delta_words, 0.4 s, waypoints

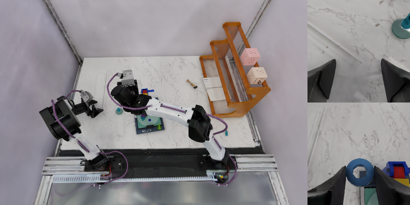R -140 737 512, -15 33 93, 99 1 16, 42. L -351 906 502, 72 37 59, 63 1 -78, 69. Camera 953, -1 87 50, 100 1 0

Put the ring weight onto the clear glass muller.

R left 57 down 66 near 18 tipaway 5 ccw 14 tipleft 2 close 42 L right 1 up 1 tipaway 0 open 1
